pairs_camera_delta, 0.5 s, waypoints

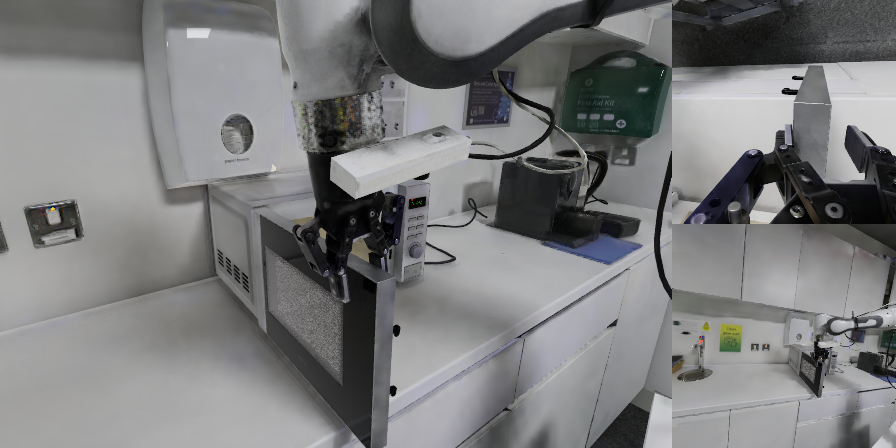R 29 70 462, 13 92 38, -82 32 -47, 48. Camera 442, 0 -95 -30

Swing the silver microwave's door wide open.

position x=+5 y=-40 z=-15 rotation rx=-0.1 ry=-0.1 rz=+0.3 grip=+39
